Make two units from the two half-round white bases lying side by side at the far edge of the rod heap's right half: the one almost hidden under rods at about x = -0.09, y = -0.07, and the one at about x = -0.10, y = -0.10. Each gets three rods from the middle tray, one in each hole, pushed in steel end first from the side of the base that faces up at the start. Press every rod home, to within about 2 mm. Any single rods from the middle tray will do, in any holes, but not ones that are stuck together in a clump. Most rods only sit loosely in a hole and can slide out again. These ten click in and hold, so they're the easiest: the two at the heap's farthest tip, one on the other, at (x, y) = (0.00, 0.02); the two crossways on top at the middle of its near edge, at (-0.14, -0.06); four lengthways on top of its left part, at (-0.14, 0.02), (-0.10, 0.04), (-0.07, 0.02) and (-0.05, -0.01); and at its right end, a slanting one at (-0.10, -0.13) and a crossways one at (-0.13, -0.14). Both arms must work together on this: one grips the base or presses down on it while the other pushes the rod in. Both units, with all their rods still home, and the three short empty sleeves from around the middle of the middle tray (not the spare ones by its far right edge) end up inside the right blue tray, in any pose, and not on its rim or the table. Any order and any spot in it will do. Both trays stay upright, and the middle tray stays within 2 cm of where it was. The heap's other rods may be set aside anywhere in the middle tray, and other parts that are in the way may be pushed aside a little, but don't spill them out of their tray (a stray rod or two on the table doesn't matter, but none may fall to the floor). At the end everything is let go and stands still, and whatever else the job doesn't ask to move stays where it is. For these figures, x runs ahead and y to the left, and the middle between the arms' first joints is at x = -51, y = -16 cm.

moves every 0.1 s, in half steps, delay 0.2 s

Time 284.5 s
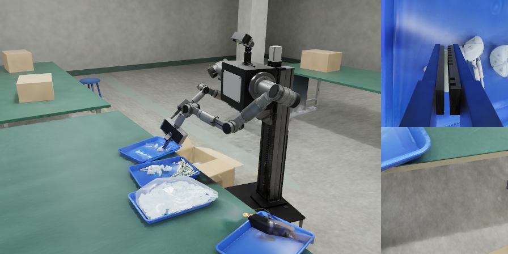C520 R468692794428564475466498594093e580669849 L460710727457586526429449548003e551654667

L497508501
L499504502500500500514
L500500500500500500511
L500498500500500500505
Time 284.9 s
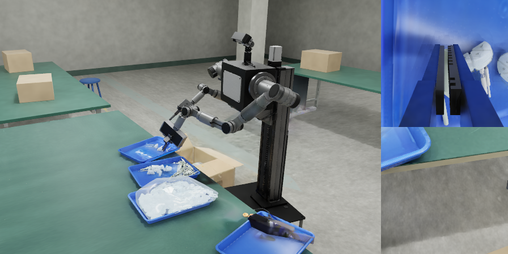C520 R468692794428564475466498594093e580669849 L459713726457586526429449548006e550653666

hold
hold
hold
hold
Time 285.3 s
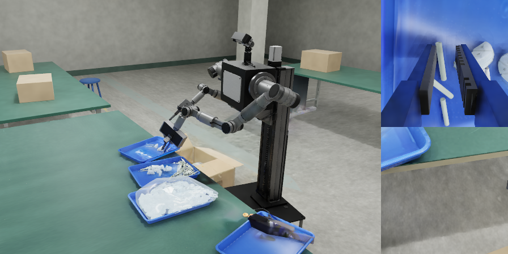C520 R468692794428564475466498594093e579669849 L459713726457586526429449548014e550653666

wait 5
R502500482501494498500 L504488500
R505500463501488496500 L509472499
R510502433504478495492 L515446488
R515506407505470493492 L518424479
R516504387505464493488 L527440439492504497508
R517502374505460493490 L533460404488506493508
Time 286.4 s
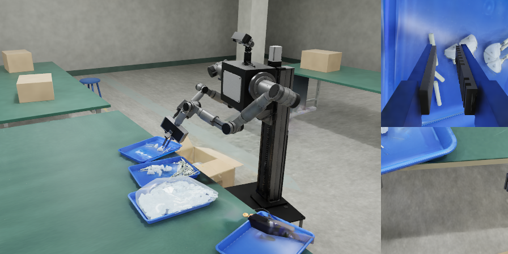C520 R469693784433567468454498589088e570674846 L461703725456586526428449548014e551654664

R517500368502460494487 L535474389488504493512
R517500368500458496490 L533484387488504493509
R516500370499458497488 L534488385486506493512
R518500370499458497490 L534488385486506493509
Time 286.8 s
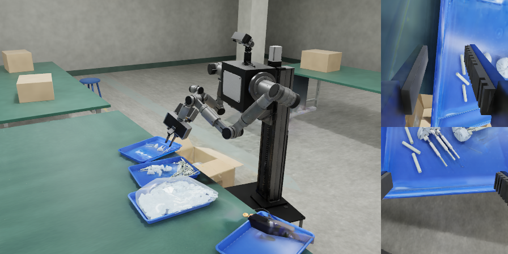C520 R473694756449572452430498571073e550682833 L468695705461590520429456555028e550657655

R518500370496458499487 L534488385486506493512
R518500370496458500490 L534486385486506491509
R521502369496458500487 L533486387488506491512
R521500369493458502490 L533486388488506493509
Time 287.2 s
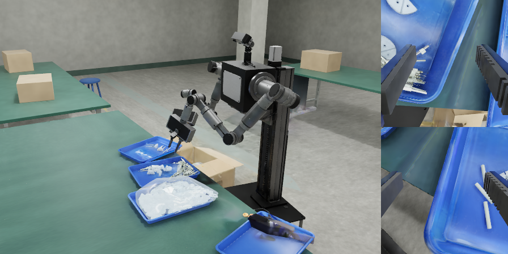C520 R478695728469572438411500545058e535684818 L476692680467594512429467562045e550660642

R520500371491460501488 L529488400488504493509
R520500371489460500491 L526490413490504492506e504498465
R517512385491466501491 L520492435493504495506e505500476
R513526400493474502493 L514494452495502496500
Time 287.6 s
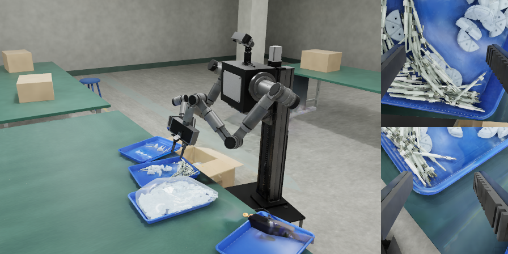C520 R482696700491568427401501514043e525682804 L482689657473596505430477568059e551659631

R507540430496488500500 L511498466
R503546456 L506498479
R503536475 L505498487498500499500
R502522484 L503498492
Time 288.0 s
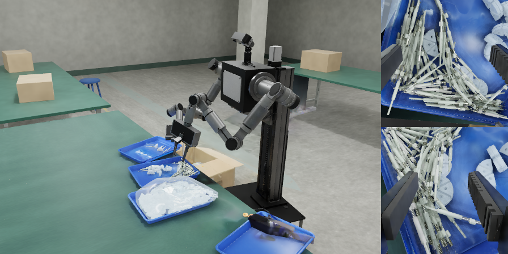C520 R484702681501564423400501499036e521679794 L485688648475597502431481570064e551659626

R502514490 L501500496
R500508494
hold
hold
